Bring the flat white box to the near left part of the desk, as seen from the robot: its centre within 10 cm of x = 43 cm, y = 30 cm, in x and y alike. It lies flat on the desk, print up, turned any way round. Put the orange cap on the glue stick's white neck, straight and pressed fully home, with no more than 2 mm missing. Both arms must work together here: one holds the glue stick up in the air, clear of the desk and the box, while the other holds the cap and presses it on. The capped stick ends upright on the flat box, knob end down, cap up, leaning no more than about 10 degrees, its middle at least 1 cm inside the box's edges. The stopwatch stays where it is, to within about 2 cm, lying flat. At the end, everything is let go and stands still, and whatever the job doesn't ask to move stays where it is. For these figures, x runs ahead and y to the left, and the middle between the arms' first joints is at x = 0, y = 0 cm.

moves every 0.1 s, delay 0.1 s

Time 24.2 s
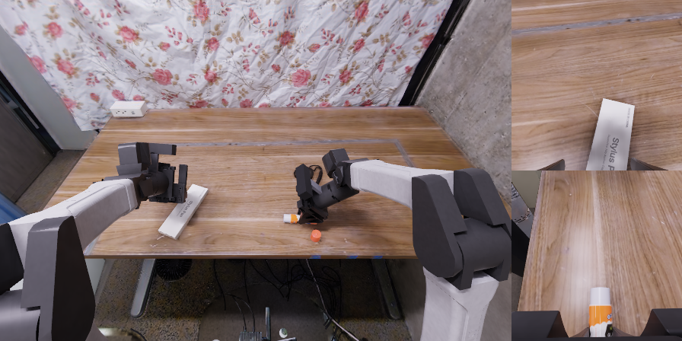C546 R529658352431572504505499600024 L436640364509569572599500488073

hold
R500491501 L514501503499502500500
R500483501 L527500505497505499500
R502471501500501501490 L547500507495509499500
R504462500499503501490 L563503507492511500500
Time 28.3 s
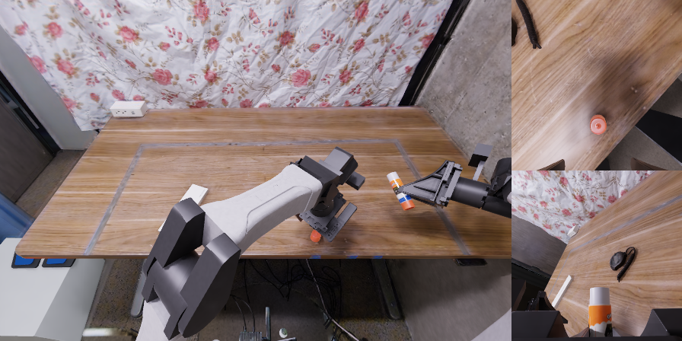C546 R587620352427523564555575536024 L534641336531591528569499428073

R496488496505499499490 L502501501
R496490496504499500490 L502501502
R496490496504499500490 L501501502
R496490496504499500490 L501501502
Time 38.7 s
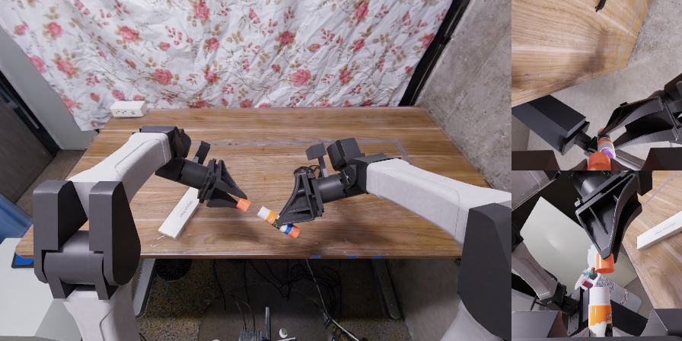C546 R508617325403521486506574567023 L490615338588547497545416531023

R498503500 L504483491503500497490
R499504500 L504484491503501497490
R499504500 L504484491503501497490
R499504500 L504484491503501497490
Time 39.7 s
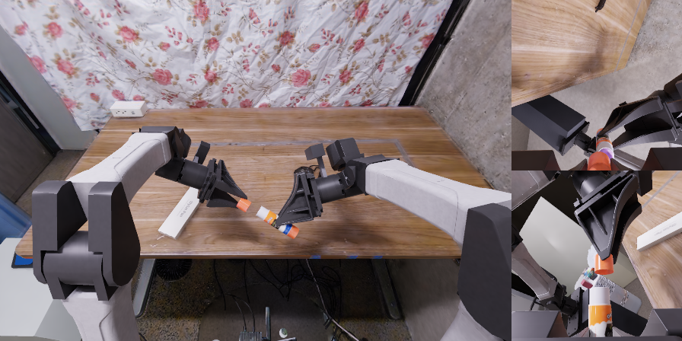C546 R508617325403521485506574567023 L490615338588547498545416531023

L504484491502501497490
L503484491502501497490
L503484491503501497490
L504484491502501497490
L504484491502501497490
L504484491502501497490
L504484491502501497490
L503484491502500497490
L503485492502500497490
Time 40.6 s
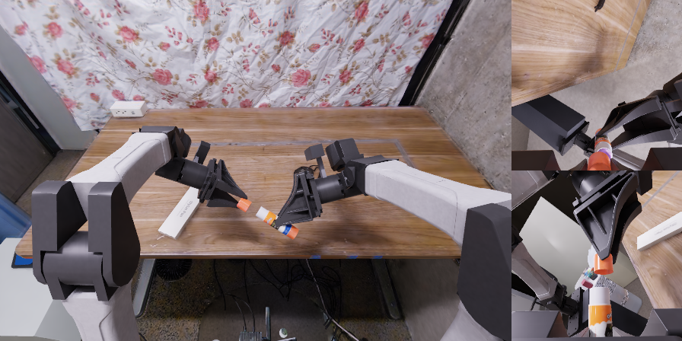C546 R508617325403521485506574567023 L490613337589546498545416530023

L502488494
L501494496
L501497496
L501497496
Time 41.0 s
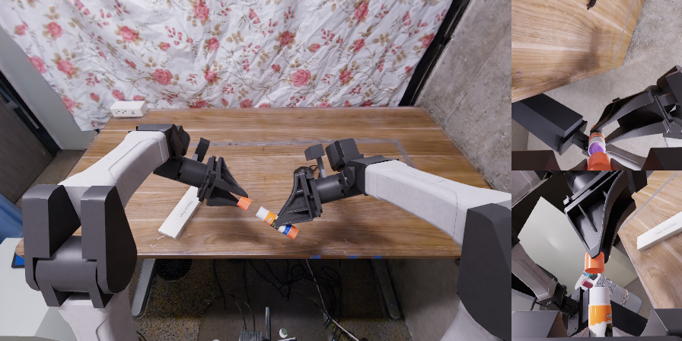C546 R508617325403521485506574567023 L491611336589546498544415528023

L502498497
L502498497
L503499497
L504501497
L505501498
L505501499
L504500500
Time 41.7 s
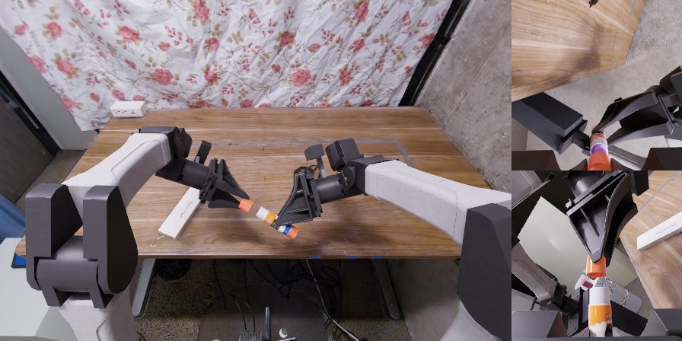C546 R508617325403521485506574567023 L492613336589546498544415529023

L504500500
L503500499
L503499499
L502498499
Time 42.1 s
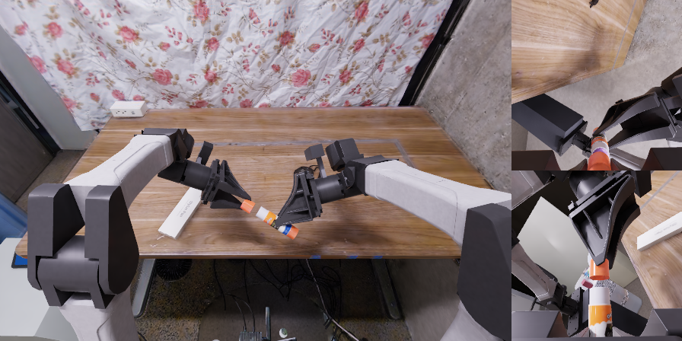C546 R508617325403521485506574567023 L492614336589545498544415529023

L502497499
L502497499
L502498498
L502498498
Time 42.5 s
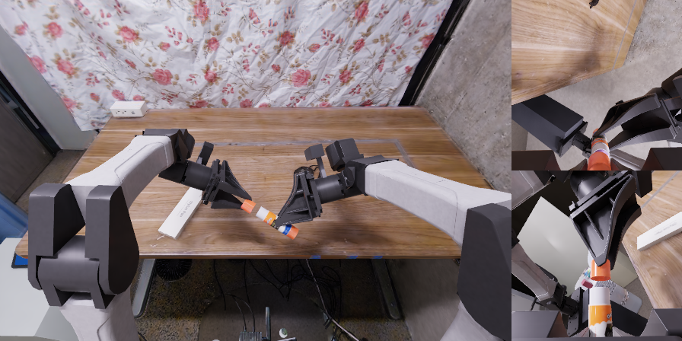C546 R508617325403521485506574567023 L493614336589545498544415529023

L501497498
L501496498
L501496498
L501496498
L501496498
L501496498
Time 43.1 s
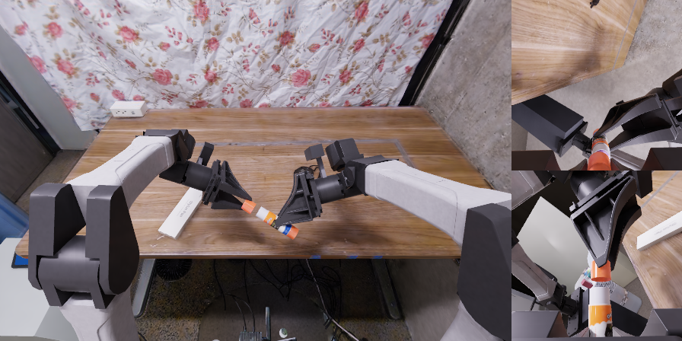C546 R508617325403521485506574567023 L493614336589545498544415529023

L501496499
L501497499
hold
hold
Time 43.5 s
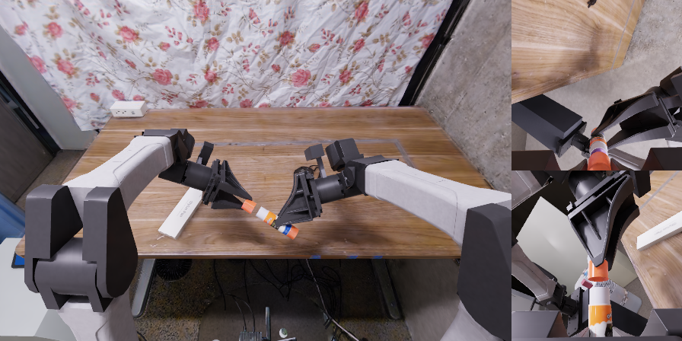C546 R508617325403521485506574567023 L493613336589545499543415529023

hold
L501501500
L502501500
L503501499
L503501499
L503502499
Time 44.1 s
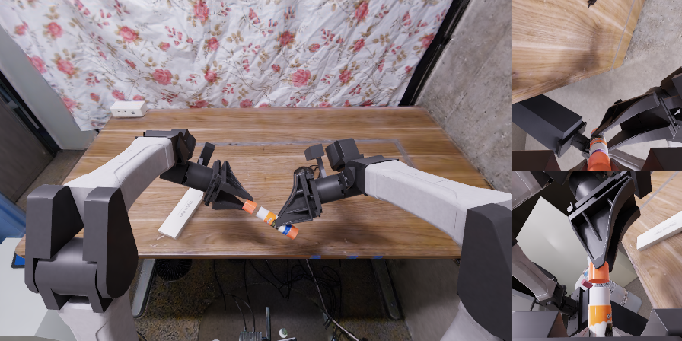C546 R508617325403521485506574567023 L494614335589545498543415529023

L503502499
L504502499
L504501499
L504501500
